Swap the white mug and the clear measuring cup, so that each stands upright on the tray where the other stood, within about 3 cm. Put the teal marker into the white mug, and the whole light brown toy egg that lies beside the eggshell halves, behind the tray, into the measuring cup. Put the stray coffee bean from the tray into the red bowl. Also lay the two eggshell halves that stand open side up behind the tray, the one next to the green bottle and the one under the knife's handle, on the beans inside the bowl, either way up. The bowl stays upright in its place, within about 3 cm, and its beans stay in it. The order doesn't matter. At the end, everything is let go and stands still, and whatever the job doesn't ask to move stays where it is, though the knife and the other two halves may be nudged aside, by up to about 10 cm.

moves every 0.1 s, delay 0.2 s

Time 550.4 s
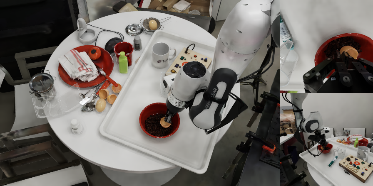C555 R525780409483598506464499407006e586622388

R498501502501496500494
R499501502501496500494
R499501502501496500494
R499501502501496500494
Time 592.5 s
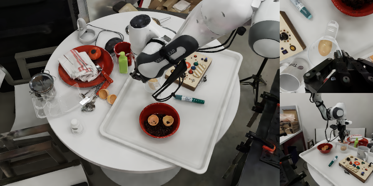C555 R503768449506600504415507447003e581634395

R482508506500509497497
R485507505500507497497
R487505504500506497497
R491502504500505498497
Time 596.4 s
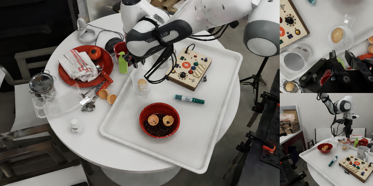C555 R501757464506600502417506445026e583636401

R523506536500481504500
R520505534500482504500
R516504530500484504500
R512503526501486504500
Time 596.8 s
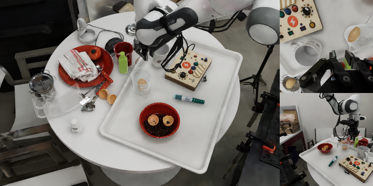C555 R510759475505600500425503433026e586635407

R508502520501488504500
R505502517502489503500
R504501514502490503500
R503501513502491503500
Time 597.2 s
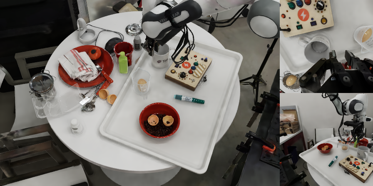C555 R514760481503600498431501428026e589635411

R502501513502492503500
R503501513502492503500
R502501513502492503500
R502501514502492503500
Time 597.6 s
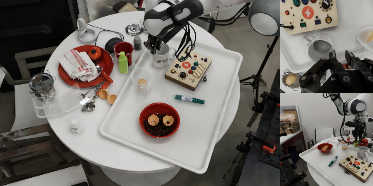C555 R516760483503600498434500425026e590635413

R501501512502493503500
R499501510502494503500
R498501508502495502500
R496500506503495502500
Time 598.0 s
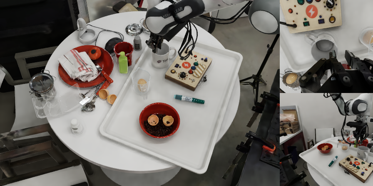C555 R518760485502600497436499423026e591635414

R496500506503495502500
R496500506503495502500
R498500505502496502500
R500501504
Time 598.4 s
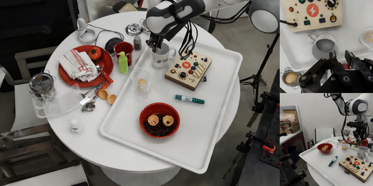C555 R517760486501600499438500422026e591635415

R501501502
hold
hold
hold
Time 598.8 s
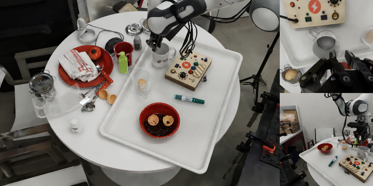C555 R517760487500600500440500420026e592635416

hold
hold
hold
hold
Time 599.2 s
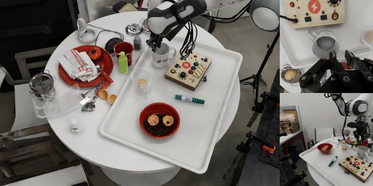C555 R517760487500600500440500420026e592635416

hold
R499511500
R499523500
R498533500
R496542500
R496540501
R495535503
R494523505
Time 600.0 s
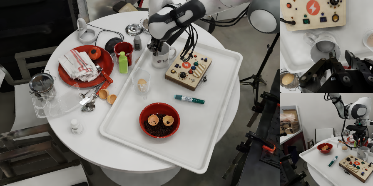C555 R518768485501600499440500420026e591638417

R492513506
R491507507
R491505507
R492506506500501501474
